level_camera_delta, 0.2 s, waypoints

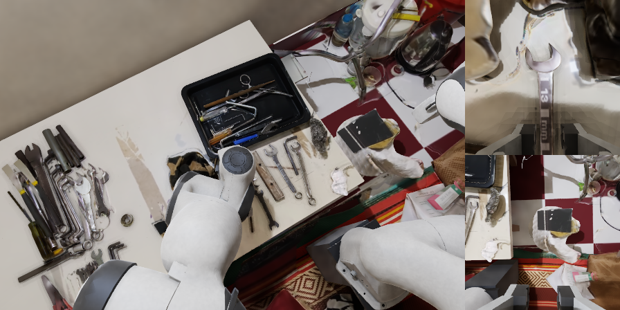R 487 717 339, 0 100 -1, 89 0 45, 23. L 13 991 209, 1 100 -1, -27 1 96, 20. Camera 1015, 0 95 30, 100 0 0

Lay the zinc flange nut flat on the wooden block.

R500500500500500500501 L498445499500500500502
